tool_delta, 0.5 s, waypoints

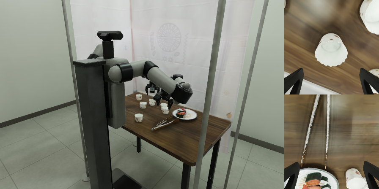R 152 487 1097, -3 100 2, -76 -4 65, 89. L 92 525 1430, 1 99 13, -100 -1 10, 79. Camera 625, 0 34 94, 100 0 0

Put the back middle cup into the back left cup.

R500500500500500500499 L500502552500500499501
